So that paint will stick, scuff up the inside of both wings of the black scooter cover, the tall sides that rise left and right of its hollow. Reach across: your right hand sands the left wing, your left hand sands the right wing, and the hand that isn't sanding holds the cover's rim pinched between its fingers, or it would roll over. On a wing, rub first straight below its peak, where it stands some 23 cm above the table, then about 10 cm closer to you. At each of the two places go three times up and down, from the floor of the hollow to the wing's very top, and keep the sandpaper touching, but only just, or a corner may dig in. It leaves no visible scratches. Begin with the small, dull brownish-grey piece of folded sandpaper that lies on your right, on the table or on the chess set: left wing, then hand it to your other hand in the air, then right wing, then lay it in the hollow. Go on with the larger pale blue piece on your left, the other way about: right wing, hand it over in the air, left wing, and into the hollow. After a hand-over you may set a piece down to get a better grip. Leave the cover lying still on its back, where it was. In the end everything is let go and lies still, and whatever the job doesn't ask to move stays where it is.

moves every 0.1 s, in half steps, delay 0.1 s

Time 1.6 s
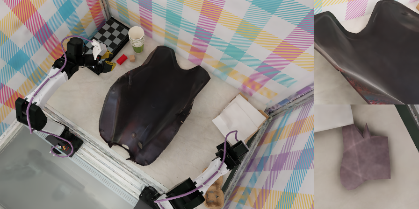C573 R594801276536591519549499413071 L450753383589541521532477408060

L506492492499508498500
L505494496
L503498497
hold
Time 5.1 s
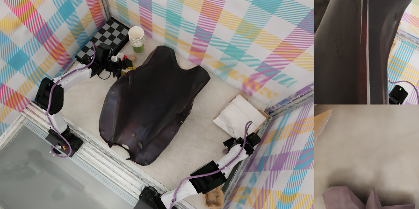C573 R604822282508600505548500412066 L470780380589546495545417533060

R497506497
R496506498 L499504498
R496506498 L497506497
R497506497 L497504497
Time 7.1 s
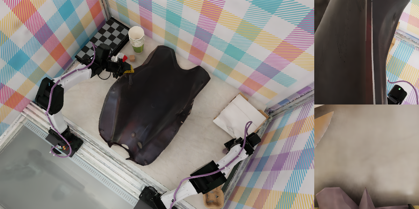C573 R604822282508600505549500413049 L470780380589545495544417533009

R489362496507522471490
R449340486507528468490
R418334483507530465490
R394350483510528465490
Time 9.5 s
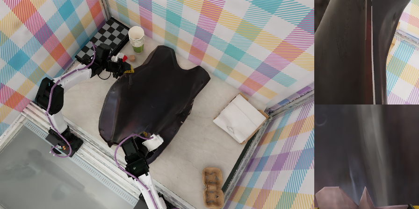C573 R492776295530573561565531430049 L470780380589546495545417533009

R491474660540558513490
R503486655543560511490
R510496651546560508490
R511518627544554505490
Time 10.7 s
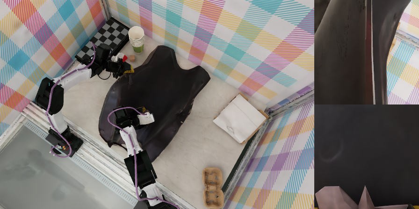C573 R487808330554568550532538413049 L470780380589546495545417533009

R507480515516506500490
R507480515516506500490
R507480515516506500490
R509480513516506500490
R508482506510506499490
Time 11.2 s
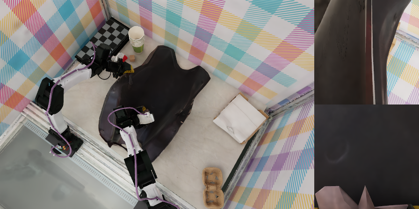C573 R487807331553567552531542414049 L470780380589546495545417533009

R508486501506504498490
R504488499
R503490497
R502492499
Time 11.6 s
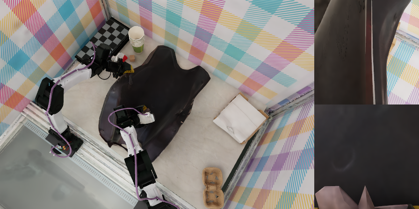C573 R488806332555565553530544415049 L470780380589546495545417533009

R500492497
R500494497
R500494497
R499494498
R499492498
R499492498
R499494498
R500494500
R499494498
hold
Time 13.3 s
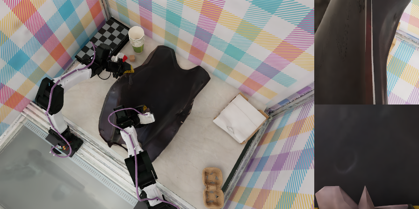C573 R488806332555564554529545416049 L470780380589546495545417533009

R421438567539484514490
R422388569541484515490
R427346565544486518490
R431332558544486518490
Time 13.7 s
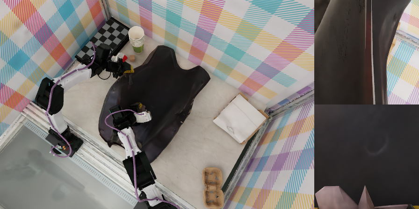C573 R481798338550558564531557424049 L470780381589546495545417533009

R436334549541484518490
R445358544537486513490
R450376543533486511490
R450390543536486511490
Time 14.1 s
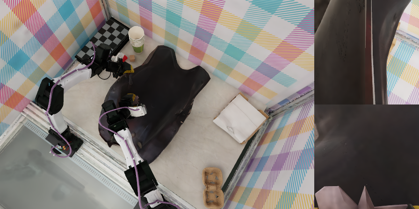C573 R474776343542549576529572437049 L470780381589546495545417533009

R448392541537486513490
R447416537536484514490
R445434534535482517490
R444446539528486511490
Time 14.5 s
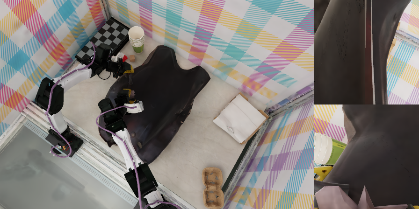C573 R470768346538542582528580446049 L470780381589546495545417533009

R445456544518490506490
R465486530498492501490
R487522516480494496490
R514590488461496486490
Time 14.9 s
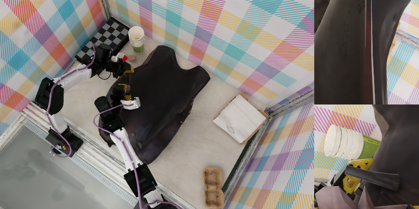C573 R466760350535536586525585454049 L470780381589546495545417533009

R524634472450498482490
R528652474460502487490
R529664475469504495490
R529666478473504496490
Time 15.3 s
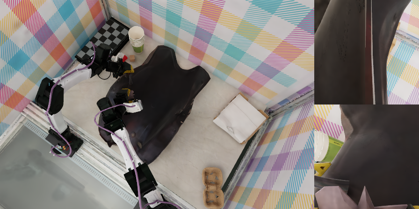C573 R471771345540546579530575441049 L470780381589546495545417533009

R527668477469502495490
R535690470457502489490
R532668478462504493490
R537638469464504494490
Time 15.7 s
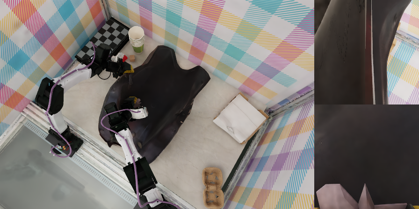C573 R477790340546553571529566431049 L470780381589546495545417533009

R543626455461504491490
R546594458459506492490
R544562468461506491490
R509526489483498499490
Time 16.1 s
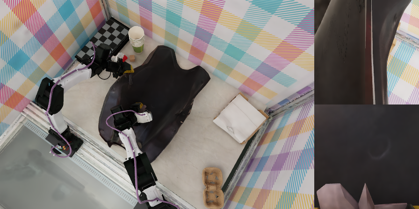C573 R485802335551561561529554421049 L470780381589546495545417533009

R475498511505490506490
R441466539522486513490
R423434560534484518490
R423402560536484514490
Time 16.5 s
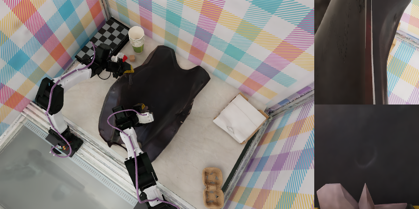C573 R485802334552561560529553420049 L470780381589546495545417533009

R432376555536486511490
R444364548535488510490
R451360541535488510490
R453364540535488510490
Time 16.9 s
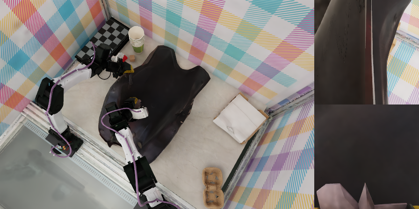C573 R476787341545555571529566431049 L470780381589546495545417533009

R453368540536488509490
R453378543537488510490
R453386543539488512490
R453414537537486513490
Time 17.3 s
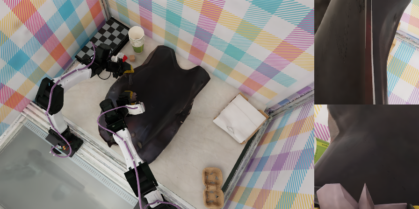C573 R471771345539545580528577443049 L470780381589546495545417533009

R449436533534484516490
R449448536526488509490
R448460541517492504490
R468488527499494498490
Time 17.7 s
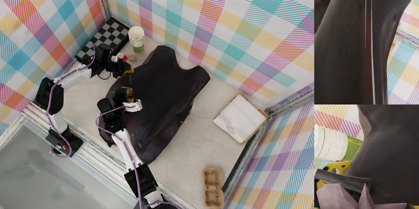C573 R468765348535539585526583451049 L470780381589546495545417533009

R489522515482494494490
R515588487461498486490
R526628472452500480490
R530644474460502487490
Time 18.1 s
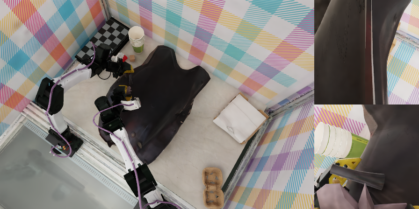C573 R467763348536541584528580448049 L470780381589546495545417533009

R532660476469504492490
R530664477472506495490
R527664477471504496490
R524656482471504496490
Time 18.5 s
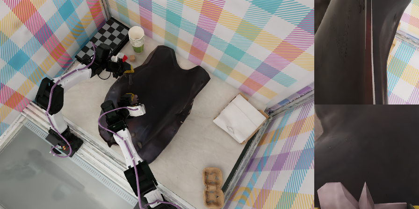C573 R474781342543551575531569435049 L470780381589546495545417533009

R528644487475504498490
R536628477473506496490
R545616467469506495490
R549582469469510492490
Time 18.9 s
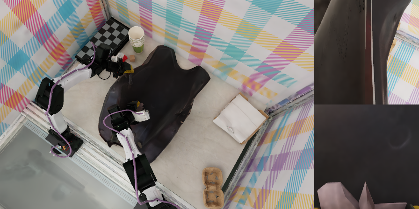C573 R482800336549559564531557424049 L470780381589546495545417533009

R552560469470510489490
R536548475474508491490
R520542483481504493490
R506536492486502496490
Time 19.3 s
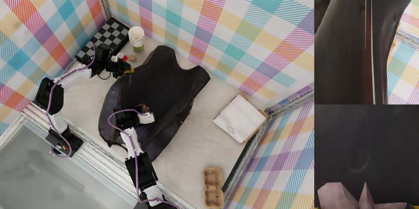C573 R488803333554563557529550418049 L470780381589546495545417533009

R503532497490500498490
R502532499492500496490
R500530500493500498490
R500528500493500498490
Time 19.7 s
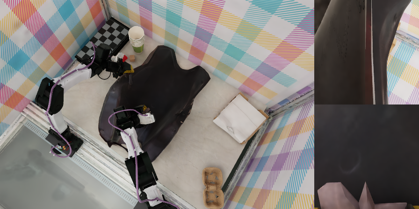C573 R488805332554563555529547417049 L470780381589546495545417533009

R500516503
R498502504
R498500504
hold
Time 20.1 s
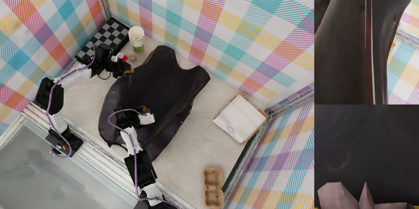C573 R488807332555564553530544415049 L470780381589546495545417533009

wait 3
R485504513508496504490
R471508522518490506490
R447478545529488509490
R424446565539486514490
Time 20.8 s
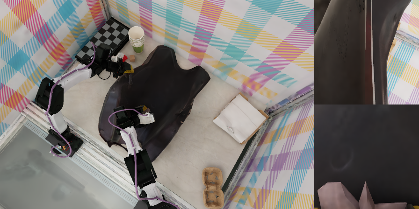C573 R488807334554563556529549418049 L470780381589546495545417533009

R427398559540486513490
R424348556546486514490
R434336543544486512490
R433320541546484514490
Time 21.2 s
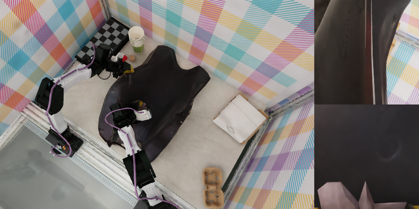C573 R482800339552558563530557424049 L470780381589546496545417533009

R436316539547484515490
R441322539548484517490
R445342534545484516490
R445356531545484516490
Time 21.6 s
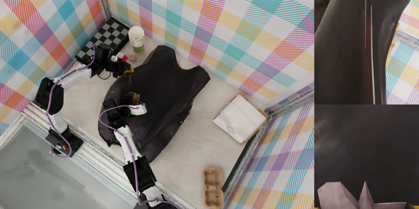C573 R475779346546547575529572437049 L470780381589546496544417533009

R441384524542482519490
R436404520541480520490
R431408527537482519490
R425412535533486514490
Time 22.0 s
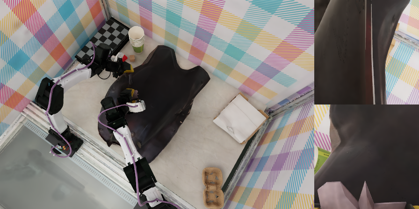C573 R474775348544543579529576442049 L470780381589546496544417533009

R438436523516486513490
R457468508499486508490
R480526480481488503490 L500502497
R512580458464494491490
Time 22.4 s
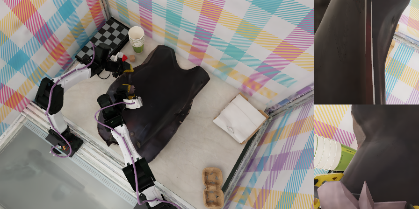C573 R470768352541540582528580447049 L470780381589546496544417533009

R522610452467498492490
R529640444467498492490
R535666442460500490490
R530666443460498490490
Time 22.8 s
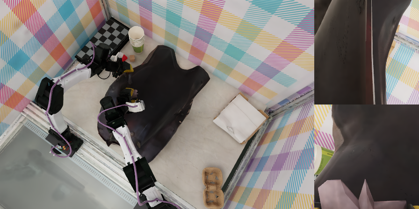C573 R474779347545546577527575440049 L470780382589546496544417533009

R526636457468500493490
R529626457471502493490
R538610452469504495490
R550598442467506492490
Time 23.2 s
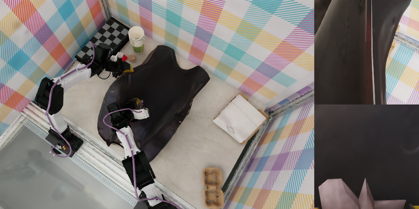C573 R480799341550555567529562427049 L470780382589546496544417533009

R550564444464506491490
R548534451463506490490
R511484436486502480490
R474446417508498472490
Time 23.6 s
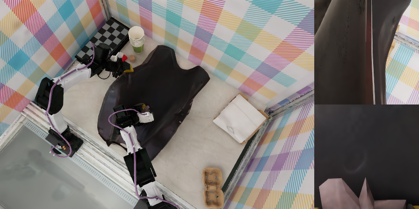C573 R487807335555562557528550418049 L470780382589546496544417533009

R451444400519496463490
R439440397529494460490
R447474403531496456490
R463514400527498451490
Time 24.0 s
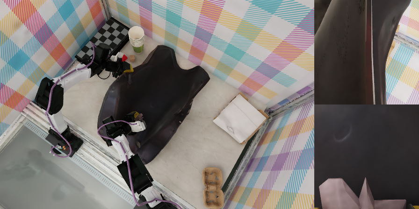C573 R476805320560548564542549423049 L470780382589546496544417533009

R469508442529500470490
R473498481528498487490
R469436516529498504490
R453390534533494514490
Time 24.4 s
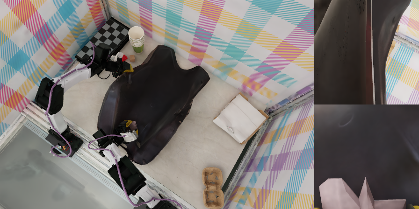C573 R470806315563534570548553430049 L470780382589546496544417533009

R450364537532494513490
R452346536532492513490
R454352526533492514490
R457368521531492515490
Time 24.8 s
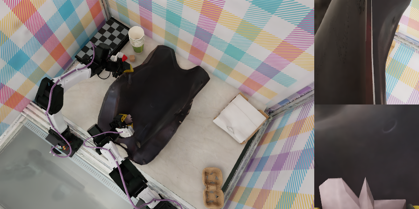C573 R464793322559531574545564437049 L470780382589546496544417533009

R456390516531492515490
R458404515531492515490
R459436519526494512490
R458462525519496507490
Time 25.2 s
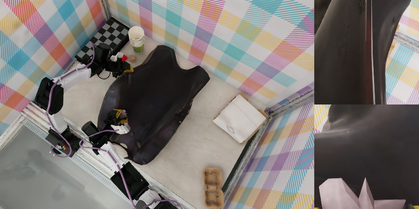C573 R459783325555527579542573446049 L470780382589546496544417533009

R485498510500498494490
R512542490479498481490
R534558469472500476490
R540570458468502475490
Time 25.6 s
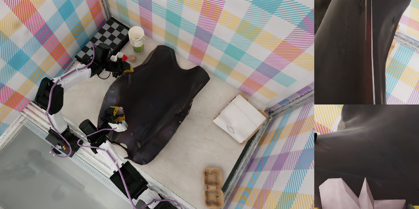C573 R456781328554525581541576450049 L470780382589546496544417533009

R551592446466504476490
R557606441468504478490
R559616442469504479490
R557622446468504480490
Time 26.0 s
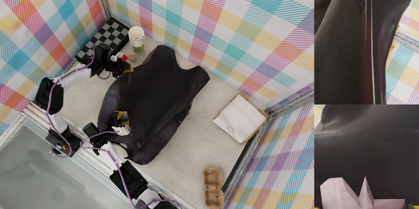C573 R461789323558527577544569443049 L470780382589546496544417533009

R554616449469504482490
R552592450476506487490
R542550459481506487490
R534522469482506489490
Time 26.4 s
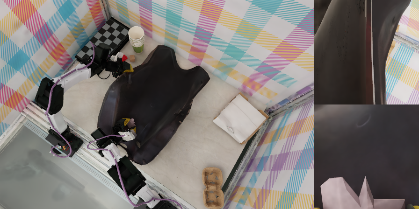C573 R469805317562532571547558433049 L470780382589546496544417533009

R525510476485504489490
R519506482488502492490
R510502487492500494490
R507502489493500495490
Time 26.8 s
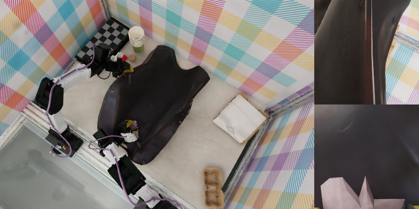C573 R472806315565533569547553430049 L470780382589546496544417533009

R507500489493500495490
R505500490493500495490
R504500492
R502498496
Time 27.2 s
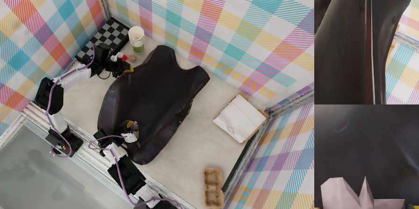C573 R472807314566534568548551428049 L470780382589546496544417533009

hold
hold
hold
R476486528512498508490
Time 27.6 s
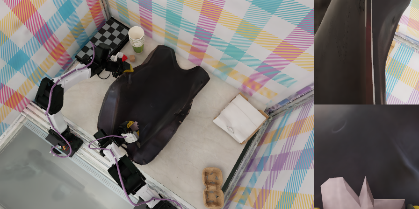C573 R473807314566534567548550428049 L470780382589546496544417533009

R454474557523496517490
R438432566528492521490
R434402561527490519490
R444386548524490516490
